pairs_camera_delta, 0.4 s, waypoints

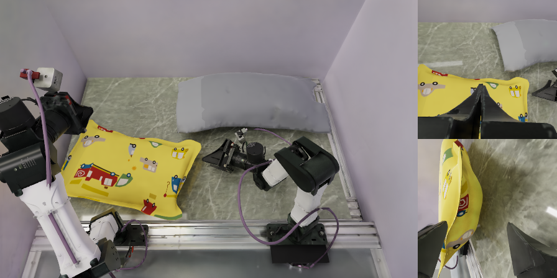R 5 82 986, -86 -25 44, 36 32 88, 78. L -309 -76 666, 22 -65 73, 97 7 -23, 0. Camera 965, 1 -51 -86

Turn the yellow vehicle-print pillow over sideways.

R: position x=-10 y=-18 z=-12 rotation rx=+2.5 ry=-5.1 rz=+1.3 grip=-1
